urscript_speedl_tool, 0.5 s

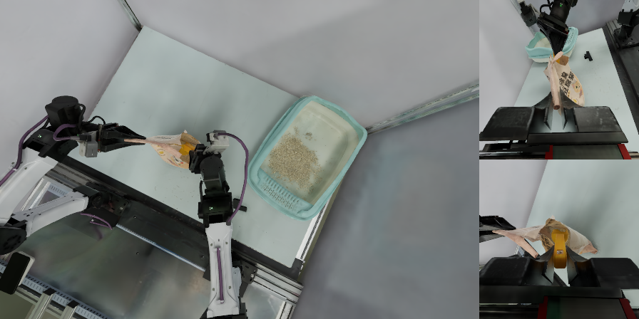R -144 673 101, -42 49 77, 82 56 9, 21. L -315 641 134, 97 14 -22, -26 38 -89, 12. Camera 907, 1 99 11, 100 -1 0

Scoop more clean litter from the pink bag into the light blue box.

speedl(in_tool([0.000, 0.000, 0.000, 0.00, 0.00, 0.00]), a=5) # right
rq_move(255) # right
speedl(in_tool([0.000, -0.001, 0.001, 0.00, 0.00, -0.01]), a=5) # left
rq_move(255) # left
